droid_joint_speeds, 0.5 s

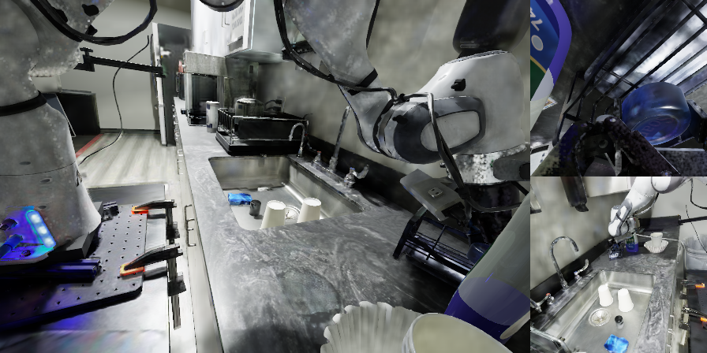R joints -16 49 -14 -86 5 161 8, 721 -388 60, 33 -29 -90, 59 80 -4, 59. Camera 205 -476 299, 42 82 -39, 90 -41 11

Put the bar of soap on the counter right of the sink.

[0.35, -0.48, -0.22, -0.53, -0.09, 0.02, 0.16, 0.78]
